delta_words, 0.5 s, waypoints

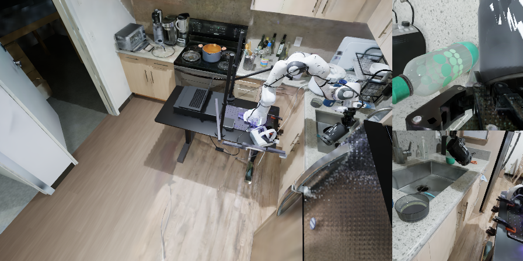R 1141 1121 936, 3 79 -61, 8 60 79, 9. Camera 1326, 0 77 64, 100 0 0

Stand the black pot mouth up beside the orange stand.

R left 123 up 9 near 144 tipaway 16 cw 11 tipright 36 close 8
